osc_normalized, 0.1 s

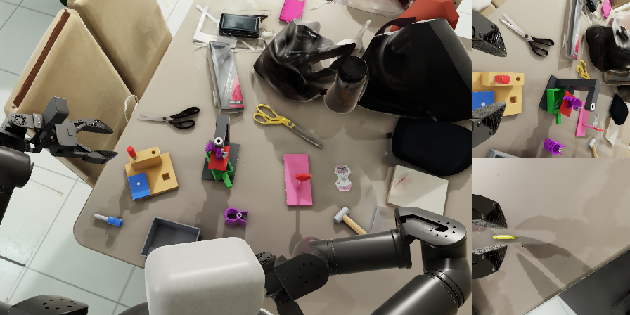R 241 -84 22, 28 21 -94, -60 80 0, 23. L 505 304 189, 29 -70 -66, -93 -38 0, 65. Camera 32 -48 1164, 42 2 -91, 7 -100 1

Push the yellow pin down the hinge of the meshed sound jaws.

[0.001, 0.002, -0.004, 0.000, 0.000, 0.000, 0.49, 0.000, 0.000, 0.000, 0.000, 0.000, 0.000, -0.43]
